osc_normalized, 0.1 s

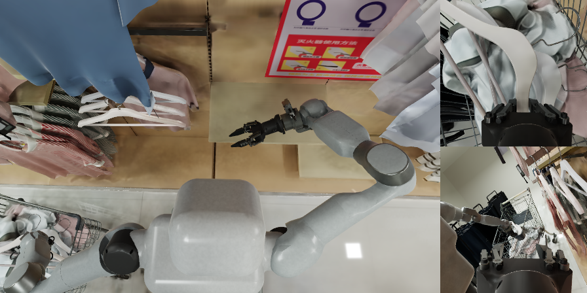R 385 -76 290, -28 93 -25, 84 10 -53, 64. L -11 807 -192, -7 38 -92, 84 -47 -26, 24. Camera -9 -47 1312, 34 2 -94, 2 -100 -1

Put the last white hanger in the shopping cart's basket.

[0.000, 0.000, 0.000, 0.000, 0.000, 0.000, -0.46, -0.011, -0.004, 0.000, 0.000, 0.000, 0.000, 1.00]
